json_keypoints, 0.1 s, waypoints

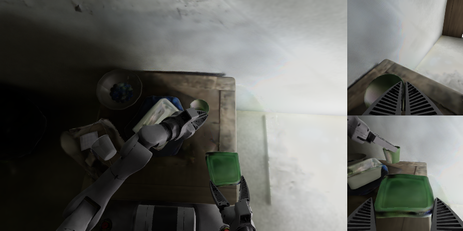R 316 -224 126, 90 18 -40, 18 -98 -3, 110. L 563 -134 167, 54 -60 -58, -80 -58 -15, 4. Camera 39 -41 1318, 41 2 -91, 5 -100 0
{"right": {"points": [208.3, -245.3, 173.7, 304.5, -160.1, 127.5, 327.9, -288.1, 123.8]}, "left": {"points": [497.3, -61.7, 237.4, 552.9, -141.1, 165.6, 572.2, -127.1, 169.2]}}

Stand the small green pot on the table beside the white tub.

{"right": {"points": [208.3, -246.4, 174.8, 304.6, -163.4, 128.4, 327.6, -286.4, 125.0]}, "left": {"points": [508.8, -113.6, 226.1, 573.0, -186.3, 154.8, 588.0, -173.3, 157.8]}}
